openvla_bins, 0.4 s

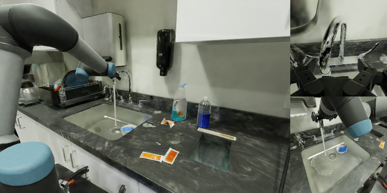R -216 -134 1061, 51 45 73, 76 18 -63, 85. Camera 413, -1 -96 -28

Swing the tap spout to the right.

139 132 119 128 119 125 255
